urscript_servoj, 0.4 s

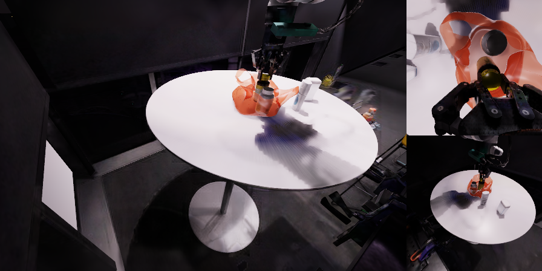R joints -3 41 0 -87 2 124 20, 699 -34 123, -3 1 -100, 39 92 0, 39. Camera 294 520 332, 65 -44 -62, -54 -84 3
servoj([-0.0557, 0.7073, 0.0078, -1.5261, 0.0378, 2.1652, 0.3487])
rq_move(141)

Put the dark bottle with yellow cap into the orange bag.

servoj([-0.0503, 0.7109, 0.0015, -1.5646, 0.0325, 2.2402, 0.3604])
rq_move(255)
